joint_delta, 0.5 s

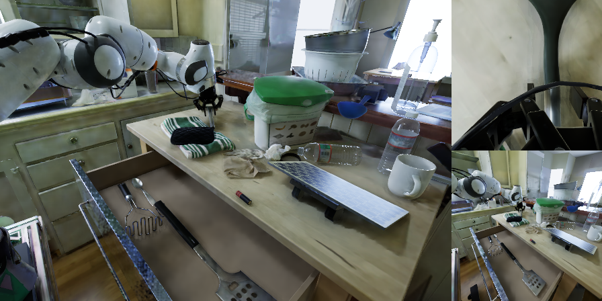R joints 26 59 -10 -52 19 131 136, 817 329 29, 30 24 -92, 81 -58 11, 43. Camera 169 -529 389, 59 66 -46, 76 -65 2

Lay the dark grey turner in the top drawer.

R496516501524490479511499
